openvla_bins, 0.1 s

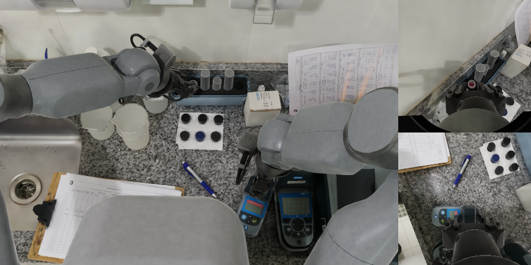R 142 128 1182, -5 38 92, 34 -86 38, 54. L -16 -126 1258, 41 -4 91, 71 64 -29, 32. Camera 1183, 0 -40 -92

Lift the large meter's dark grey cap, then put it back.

128 126 123 128 128 128 156 126 127 124 128 128 128 91
